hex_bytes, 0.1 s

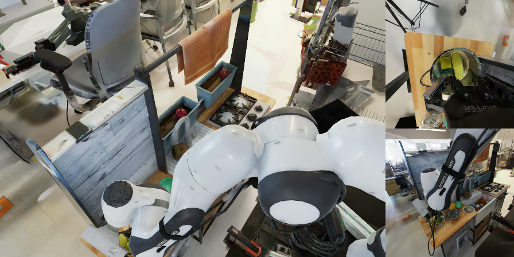R -241 886 317, -18 98 8, -86 -20 48, 42. Camera 933, 0 74 67, 100 0 0

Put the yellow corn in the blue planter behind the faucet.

8007F08238008008007FB
